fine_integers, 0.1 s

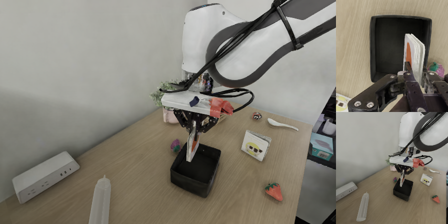R 683 158 176, 0 2 -100, 97 24 1, 14. Camera 482 513 516, 55 -65 -53, -77 -63 -4
68269,15815,17628,-19355,-24637,-279,1395

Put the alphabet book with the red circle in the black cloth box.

69380,15920,13301,-20056,-24142,74,17
